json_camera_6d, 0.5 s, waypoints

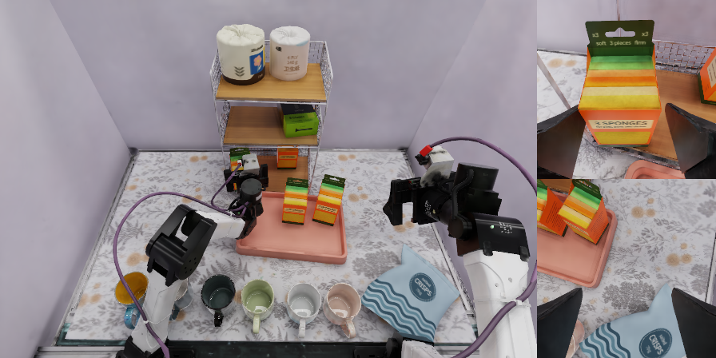R 326 60 686, -16 -24 96, 98 -15 13, 90. L -83 -25 982, -21 -75 63, 98 -16 14, 83. Camera 862, 0 -64 -77
{"right": {"position": [0.326, 0.060, 0.686], "rotation": [-0.111, -0.960, -0.259, 0.980, -0.148, 0.131], "gripper": 0.090}, "left": {"position": [-0.083, -0.025, 0.982], "rotation": [0.006, -0.647, -0.762, 0.978, -0.155, 0.140], "gripper": 0.083}}

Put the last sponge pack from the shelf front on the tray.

{"right": {"position": [0.326, 0.060, 0.686], "rotation": [-0.111, -0.959, -0.261, 0.980, -0.149, 0.131], "gripper": 0.090}, "left": {"position": [-0.084, -0.026, 0.983], "rotation": [0.008, -0.648, -0.761, 0.979, -0.152, 0.139], "gripper": 0.082}}
